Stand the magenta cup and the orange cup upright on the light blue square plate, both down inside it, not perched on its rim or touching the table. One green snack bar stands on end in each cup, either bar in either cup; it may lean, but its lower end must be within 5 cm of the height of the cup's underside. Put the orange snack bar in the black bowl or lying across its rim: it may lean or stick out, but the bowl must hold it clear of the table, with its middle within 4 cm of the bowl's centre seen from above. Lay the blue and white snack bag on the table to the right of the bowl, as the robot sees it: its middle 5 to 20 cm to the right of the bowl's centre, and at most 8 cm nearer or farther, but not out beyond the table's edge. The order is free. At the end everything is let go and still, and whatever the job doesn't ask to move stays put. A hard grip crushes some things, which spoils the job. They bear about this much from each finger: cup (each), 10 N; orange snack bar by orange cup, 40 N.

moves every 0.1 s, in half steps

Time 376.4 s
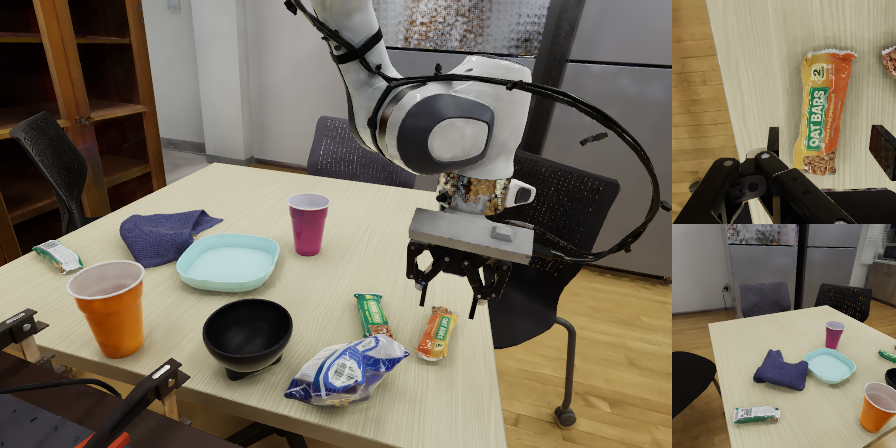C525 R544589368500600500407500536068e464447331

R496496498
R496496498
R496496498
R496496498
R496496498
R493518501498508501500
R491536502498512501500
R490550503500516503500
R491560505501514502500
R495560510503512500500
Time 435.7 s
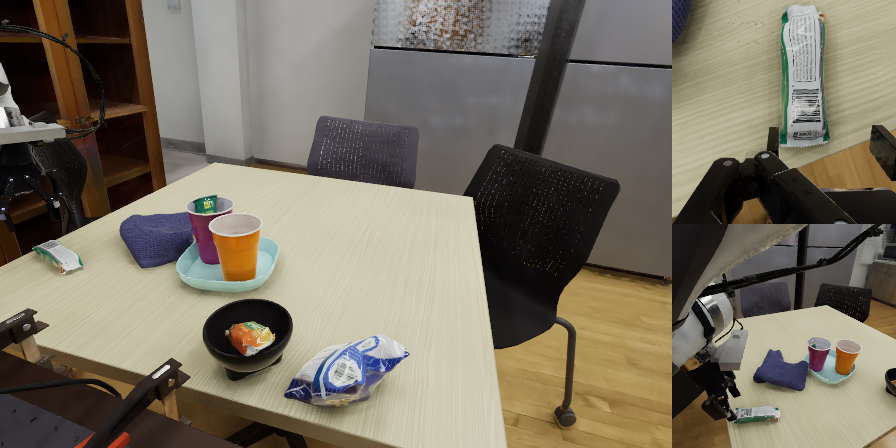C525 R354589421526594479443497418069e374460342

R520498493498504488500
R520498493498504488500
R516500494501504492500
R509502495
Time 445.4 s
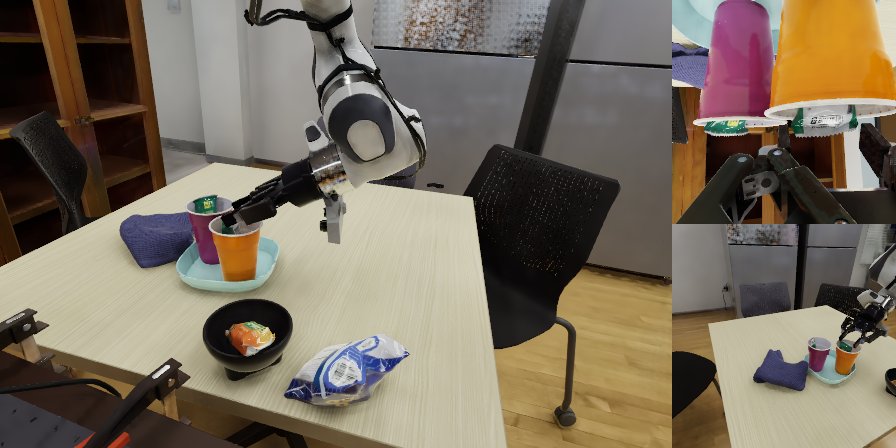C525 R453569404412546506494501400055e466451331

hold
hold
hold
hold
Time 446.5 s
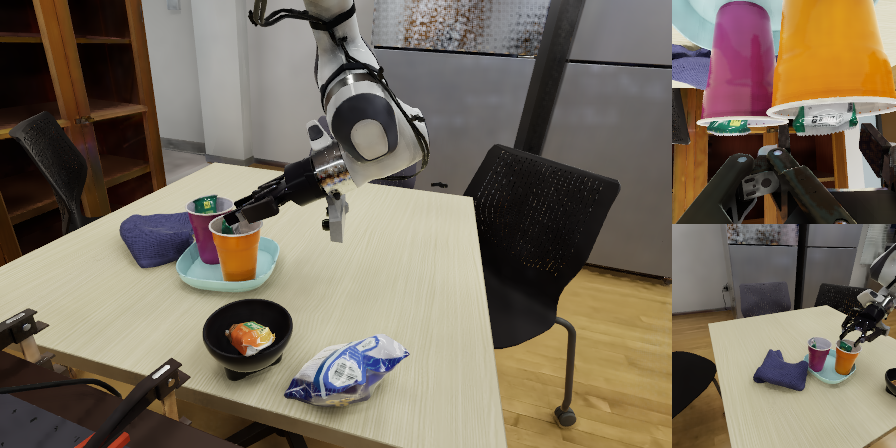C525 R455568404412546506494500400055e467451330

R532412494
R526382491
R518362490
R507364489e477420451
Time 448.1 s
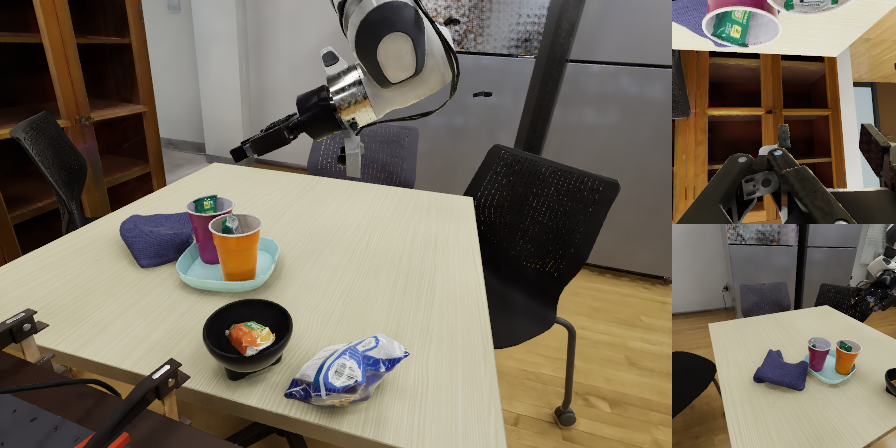C525 R459541403412546505494499400055e464437322

hold
R500504503
R501504504
R501504504
R502504506
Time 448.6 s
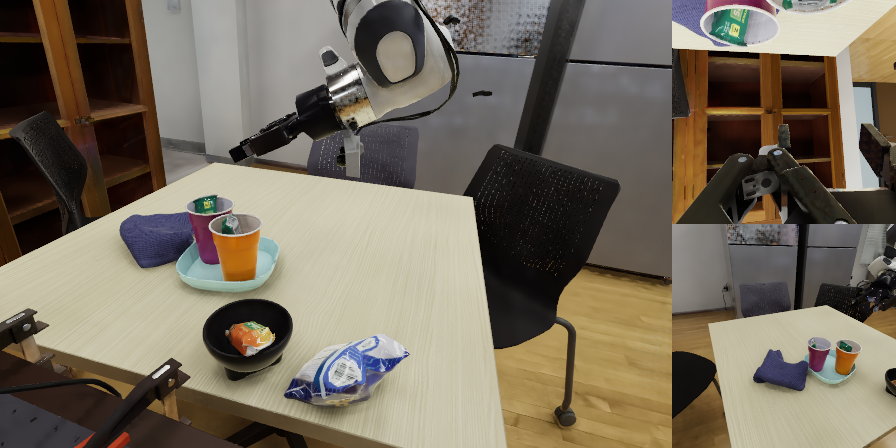C525 R459541403412546505494499400055e463437322

R502504506
R502504506
R502504506
R502504506
R501504504
R501504504
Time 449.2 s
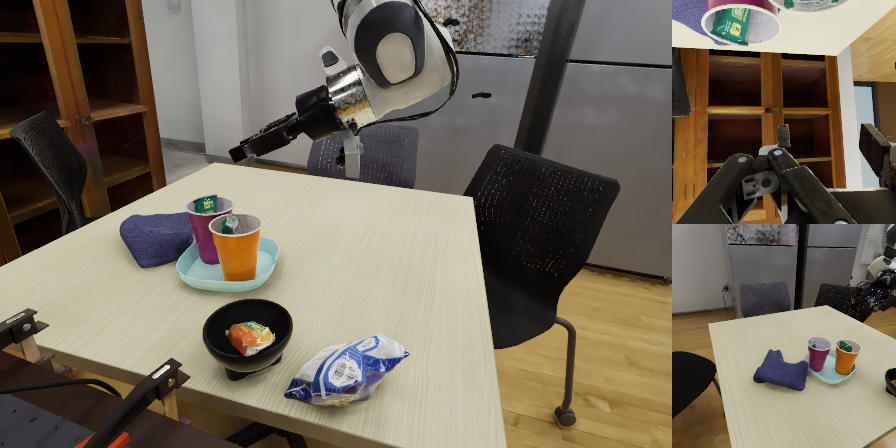C525 R459541403411546505494500400055e464437322

R503504503
R504502505
R504500505
R504500505
R503500503
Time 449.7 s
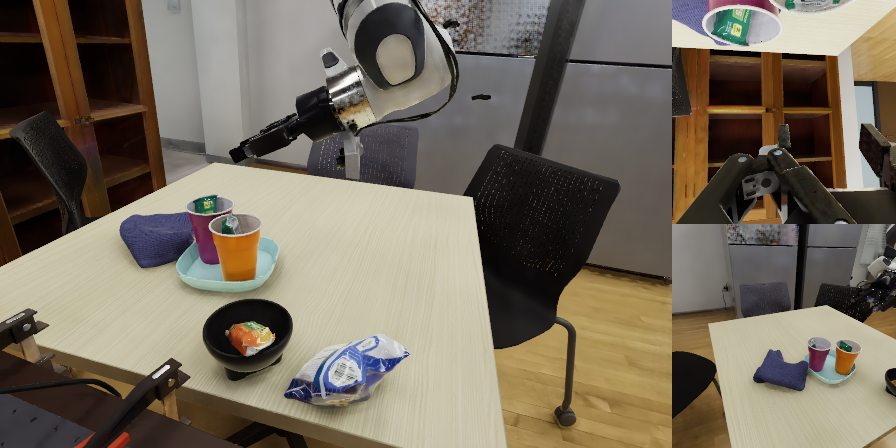C525 R459541403411546505494500400055e464437322

hold
hold
hold
hold
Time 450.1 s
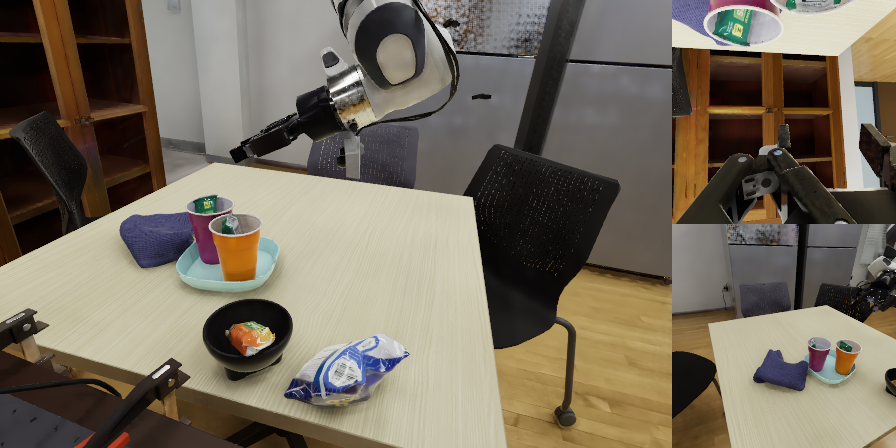C525 R459541403411546505494500400055e464437322

done
